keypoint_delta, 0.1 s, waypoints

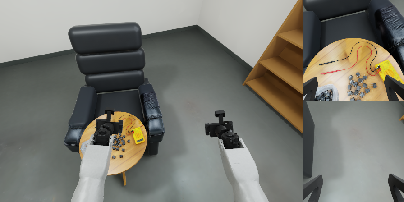R 359 737 429, 11 62 78, 99 -17 0, 89. L -223 728 439, -6 63 78, 99 13 -3, 89. Base. Camera 1022, 0 78 63, 100 0 0

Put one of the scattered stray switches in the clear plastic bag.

L500500500 B515498492
